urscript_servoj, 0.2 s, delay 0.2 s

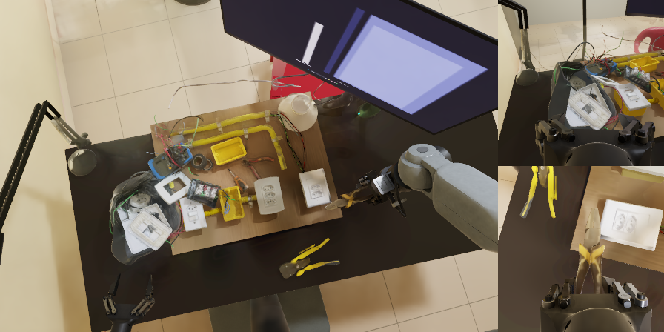R joints 76 48 -156 98 45 12 -45, 366 -384 114, -14 13 -98, 97 24 -11, 44. L joints 116 -69 -72 -136 -24 32 31, 306 329 174, 80 -23 -56, -28 -96 0, 89. Camera 414 -28 1111, 13 -4 -99, -25 -97 0
servoj([1.3280, 0.8346, -2.7155, 1.7098, 0.7795, 0.2071, -0.7911]) # right
rq_move(129) # right
servoj([2.0160, -1.1994, -1.2519, -2.3683, -0.4229, 0.5609, 0.5490]) # left
rq_move(0) # left

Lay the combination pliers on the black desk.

servoj([1.2761, 0.7167, -2.6975, 1.7912, 0.3221, 0.3467, -0.7021]) # right
rq_move(255) # right
